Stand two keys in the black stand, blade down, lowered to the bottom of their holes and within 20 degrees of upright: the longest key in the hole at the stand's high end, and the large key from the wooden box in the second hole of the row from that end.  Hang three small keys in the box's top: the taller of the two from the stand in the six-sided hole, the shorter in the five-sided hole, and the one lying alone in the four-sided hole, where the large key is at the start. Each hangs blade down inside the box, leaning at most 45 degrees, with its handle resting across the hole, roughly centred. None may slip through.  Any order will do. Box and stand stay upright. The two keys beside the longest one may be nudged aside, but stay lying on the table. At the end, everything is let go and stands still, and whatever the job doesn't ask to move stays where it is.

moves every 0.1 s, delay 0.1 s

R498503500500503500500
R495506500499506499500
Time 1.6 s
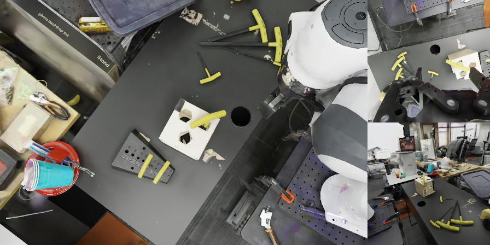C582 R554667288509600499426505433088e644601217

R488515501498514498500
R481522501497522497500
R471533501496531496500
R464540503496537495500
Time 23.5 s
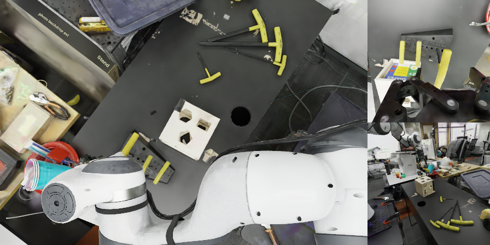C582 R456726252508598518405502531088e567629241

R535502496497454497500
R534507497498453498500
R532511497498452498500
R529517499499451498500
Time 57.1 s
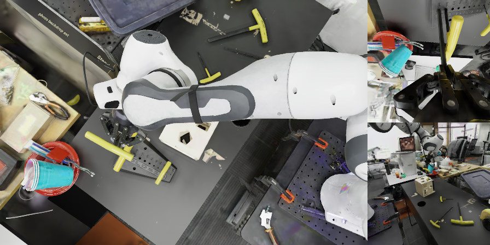C582 R455720263468573440588500453011e583628270

hold
hold
hold
hold
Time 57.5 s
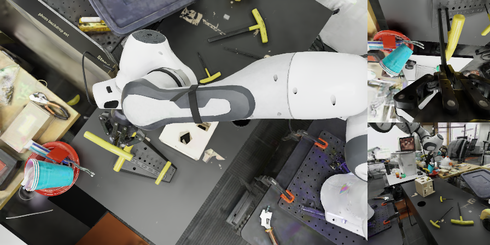C582 R455720263468573440588500453011e583628270

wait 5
R503500500
R504500500
R504501500
R504501500
R504501500
R504500500
R504501500
R504501500
R504501500
R504500500
R504500500
R504500500
R503499500
R503499500
R502498500
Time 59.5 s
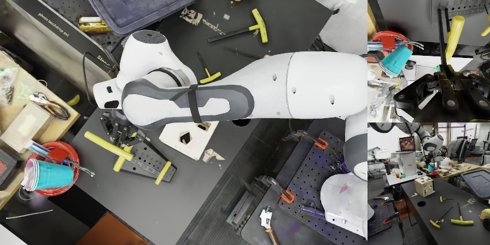C582 R455720263468573440588500453011e583628270

R502498500
R502498500
hold
hold
hold
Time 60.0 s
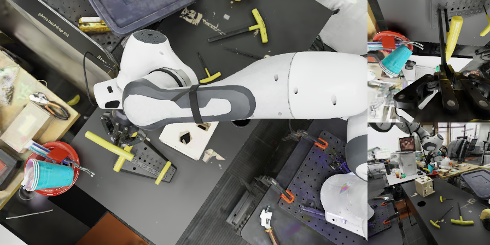C582 R455720263468573440588500453011e583628270

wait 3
R498500500
R497500499
R497500499
R497500499
R497500499
R497500499
R497500499
R497500499
R497500499
R497500499
R497500500
R497500501
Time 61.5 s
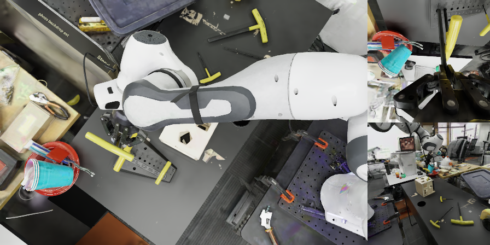C582 R456720263468573440588500453011e583628270

R497500501
R497501501
R498501501
R498502501
R499502501
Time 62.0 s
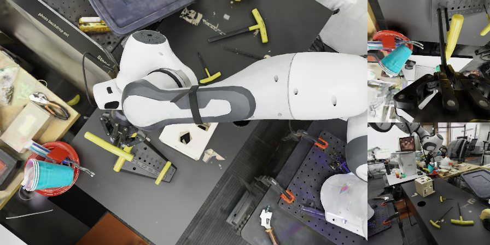C582 R455720263468573440588500453011e583628270

hold
hold
hold
hold
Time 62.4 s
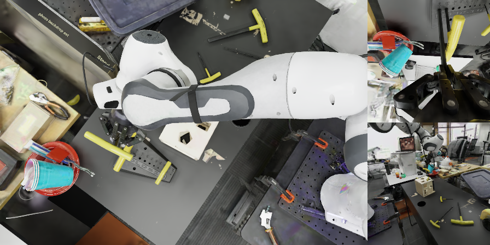C582 R455720263468573440588500453011e583628270

hold
R501501499
R501502499
R501502499
R501502500
R502502500
R502502500
R501502500
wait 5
R501502500
R501504500
R501503501
R500503501
R500502501
hold
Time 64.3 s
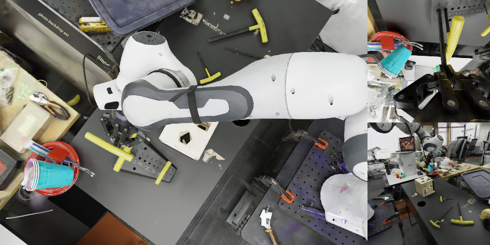C582 R455721262468573440588499453011e582629270

hold
hold
hold
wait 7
R500497500
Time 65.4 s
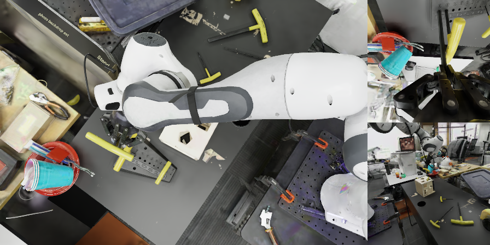C582 R455722263468573440588500453011e582629270

R500497500
R500497500
R500499500
R500500500
R500505500
R500510500
R500514500
R500517500
R499516500
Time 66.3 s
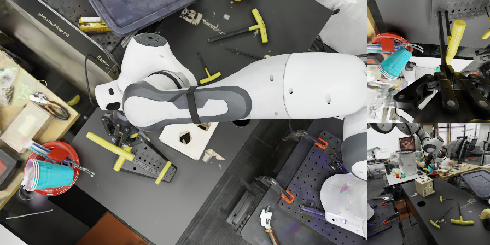C582 R455724263468573440588500453011e582629271

R499513499
R499509499
R499505498
R499503498
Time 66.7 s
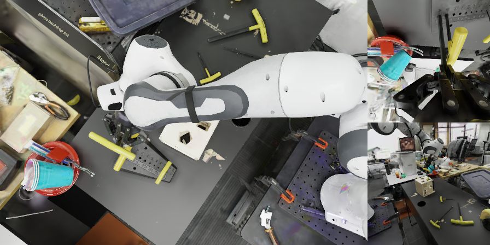C582 R455727263468573440588500453011e581631271

R499502498
R499502498
R499502499
R499502499
R499502499
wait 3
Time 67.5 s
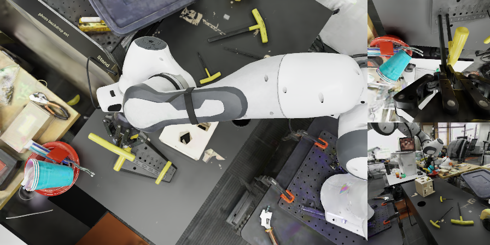C582 R455728263468573440588500453011e581631271

hold
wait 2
R500499500500500500540
R500499500500500500540
R500497502500500500540
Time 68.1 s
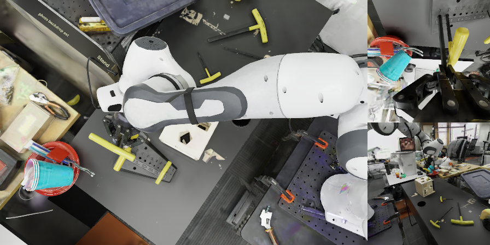C582 R455728263468573440588500453017e581631271

R501496503500500500540
R503490507500500500540
R506486510500500499540
R514482514501498499540
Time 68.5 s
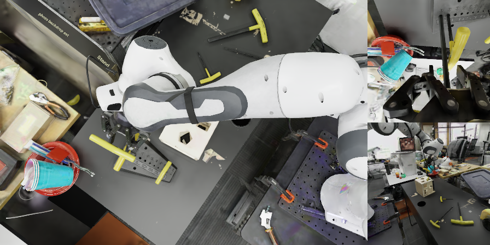C582 R455727264467573440588501453052e581631271

R523479516502497499531
R538484515507493499522
R552490512512489499514
R569501502520482499505
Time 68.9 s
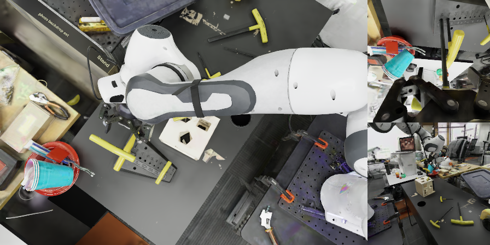C582 R458723269468575443589504455085e584627270

R581508494526477499500
R583512485531473500500
R581513481534471502500
R572512475535469504500
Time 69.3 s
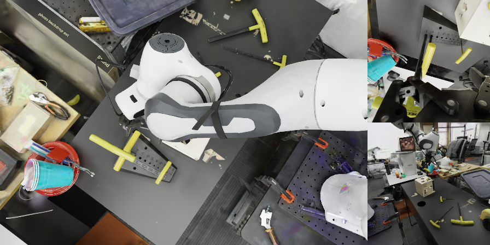C582 R475725268479587456597513478088e592617262

R563512471535467505500
R549513468534466505500
R539514467533465506500
R526518469531464507500
